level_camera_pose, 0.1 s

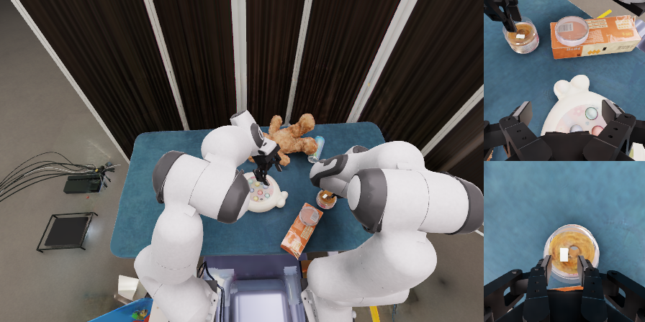R 358 1014 518, -7 99 7, 68 10 -73, 33. L 112 956 564, 44 82 -36, -63 0 -77, 85. Camera 1102, -2 83 56, 100 3 0
R589754379493599507568510427033 L528739391544582464437500423085

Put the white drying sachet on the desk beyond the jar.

R589755380492599508568511427020 L528739391544582464437500422085
